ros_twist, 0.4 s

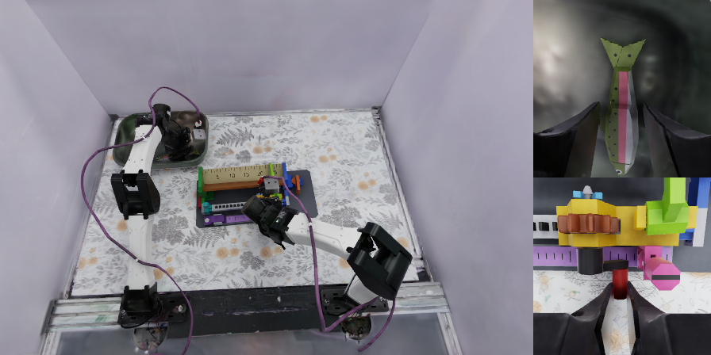R 263 -54 63, 64 5 -77, 6 -100 -1, 15. L 555 267 28, 21 -36 -91, -96 -24 -13, 45. Camera -81 -27 966, 48 -3 -88, -4 -100 1

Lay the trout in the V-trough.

right_twist: {linear: {x: 0.000, y: 0.000, z: 0.000}, angular: {x: 0.00, y: 0.00, z: 0.00}}
right_gripper: {position: 0.000}
left_twist: {linear: {x: 0.004, y: -0.003, z: -0.001}, angular: {x: 0.00, y: -0.01, z: 0.00}}
left_gripper: {position: 0.000}
